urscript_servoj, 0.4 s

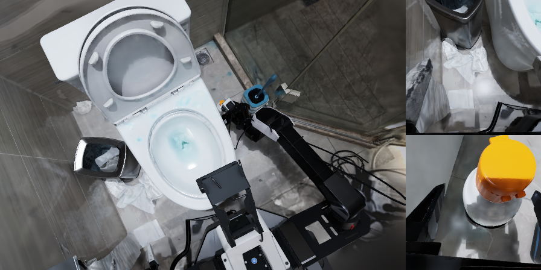R joints 12 153 -85 -64 -1 -7, 512 -196 202, 76 20 -61, 26 -97 0, 84. L joints 1 2 -1 1 1 1, 137 321 569, 82 -1 -57, -2 -100 -1, 101. Camera 245 38 1352, 16 -8 -98, -43 -90 0
servoj([0.2081, 2.6778, -1.4758, -1.1107, -0.0093, -0.1246]) # right
rq_move(42) # right
servoj([0.0180, 0.0335, -0.0202, 0.0249, 0.0087, 0.0152]) # left
rq_move(0) # left

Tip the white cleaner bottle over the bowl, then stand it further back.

servoj([0.2033, 2.7366, -1.5835, -1.0679, -0.0065, -0.1269]) # right
rq_move(45) # right
